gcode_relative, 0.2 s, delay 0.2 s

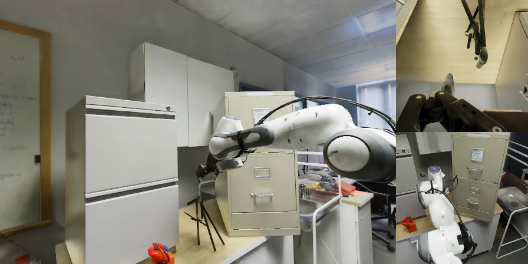R 792 -37 319, 54 0 -84, -5 100 -2, 83. Camera 45 525 531, 82 -57 3, -57 -82 -2

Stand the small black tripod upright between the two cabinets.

G91 G1 X0.1 Y-0.1 Z0.5
